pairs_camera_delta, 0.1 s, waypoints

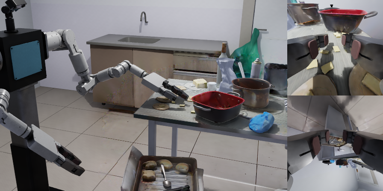R -291 327 1433, 61 59 53, -36 -39 85, 58. L 252 26 1946, 82 50 -28, -48 33 -82, 59. Base. Head 20 57. Camera 734, 0 -94 -34

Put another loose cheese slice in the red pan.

R: position x=+1 y=-1 z=+0 rotation rx=-0.1 ry=-0.4 rz=-0.2 grip=-2 | L: position x=+0 y=-1 z=+0 rotation rx=+0.3 ry=+0.0 rz=+0.2 grip=+1 | base forward=+0 left=+0 turn_left=+0.0 | head pan=-0.1 tilt=-0.1
